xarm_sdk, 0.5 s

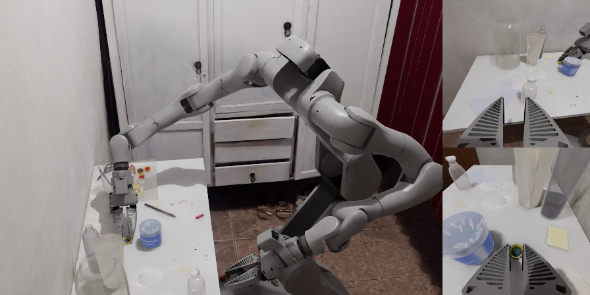R 552 -185 19, 18 68 -71, 97 -26 0, 24. L 339 230 139, 76 -35 -55, -42 -91 0, 41. Base. Camera 775 1144 1299, -34 -75 -56, -91 41 0
right.set_servo_cartesian([551.7, -184.6, 19.1, -179.9, -44.8, 74.8])
right.set_gripper_position(171)
left.set_servo_cartesian([339.2, 230.4, 138.5, -180.0, -56.4, -24.7])
left.set_gripper_position(293)
base.move(0.0, 0.0, 0.0)

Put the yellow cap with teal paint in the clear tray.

right.set_servo_cartesian([551.3, -182.6, 19.8, -180.0, -44.9, 75.1])
right.set_gripper_position(132)
left.set_servo_cartesian([339.2, 230.4, 138.6, -179.9, -56.3, -24.7])
left.set_gripper_position(301)
base.move(-0.2, 0.0, 0.0)
